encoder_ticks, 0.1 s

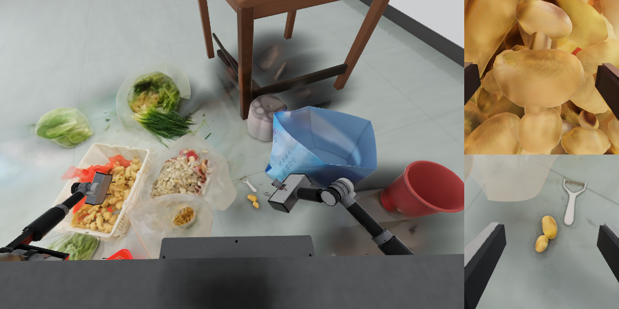R joints 104 -67 -125 -93 37 55 -18, 469 -147 286, 42 45 -79, 74 -67 1, 50. L joints -99 -69 105 -44 -17 28 -79, 579 681 76, 39 14 -91, 90 -25 35, 62. Torso joints 172. Base. Camera 145 -2 1092, 53 1 -85, -1 -100 -3
3231,1282,631,994,2471,2676,1838,50,918,1257,3239,1551,1849,2372,1149,62,172,0,0,2048

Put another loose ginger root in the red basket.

3231,1282,631,994,2471,2676,1838,50,898,1251,3246,1591,1841,2351,1160,61,172,0,0,2048
